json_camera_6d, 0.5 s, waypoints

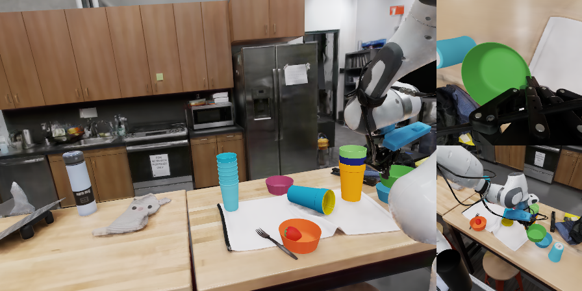R 553 98 827, 35 88 31, -89 41 -17, 3. Camera 494, -10 -96 -25
{"arm": {"position": [0.553, 0.098, 0.827], "rotation": [0.283, 0.218, -0.934, -0.894, 0.412, -0.174], "gripper": 0.003}}

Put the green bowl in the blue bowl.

{"arm": {"position": [0.580, 0.101, 0.860], "rotation": [0.463, 0.179, -0.868, -0.829, 0.432, -0.354], "gripper": 0.000}}
